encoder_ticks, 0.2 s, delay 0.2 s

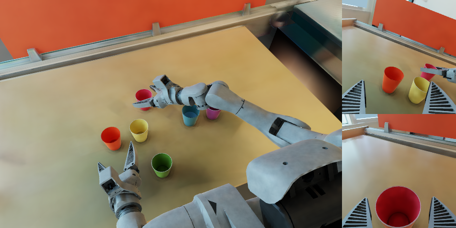R joints -41 -21 -41 -98 40 -47 -9, 668 90 73, 67 51 -53, 61 -80 0, 118. L joints 140 -18 -9 -166 -16 31 -11, 357 263 169, 93 1 -37, 13 -94 31, 119. Camera -57 209 903, 56 -20 -80, -34 -94 0
1582,1805,1577,932,2509,1508,1944,118,3644,1846,1944,156,1860,2397,1919,119

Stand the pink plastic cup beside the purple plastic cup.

1582,1804,1576,932,2508,1512,1948,120,3644,1846,1944,156,1860,2397,1919,119
